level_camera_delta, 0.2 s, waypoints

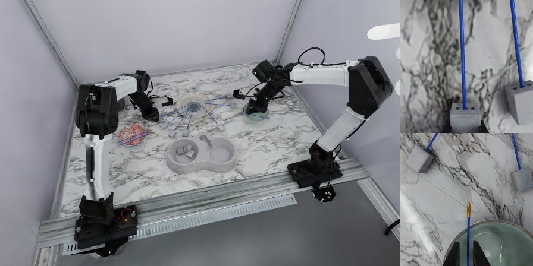R 220 679 636, -37 92 12, 27 -2 96, 13. L -204 746 652, 27 96 10, 39 -1 -92, 23. Camera 768, 0 80 60, 100 0 0

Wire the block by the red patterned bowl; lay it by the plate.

R504501501501501498499 L497502503502500501487
